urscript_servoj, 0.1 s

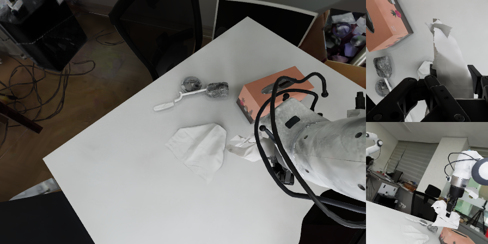R joints 20 3 1 -139 -34 142 4, 488 131 263, 22 -32 -92, -66 65 -38, 45. Camera 497 403 722, 35 -27 -89, -61 -79 0
servoj([0.3519, 0.0501, 0.0240, -2.4245, -0.6007, 2.4792, 0.0725])
rq_move(124)

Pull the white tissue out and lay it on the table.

servoj([0.4070, 0.0957, 0.0631, -2.4170, -0.6787, 2.4495, 0.3133])
rq_move(238)
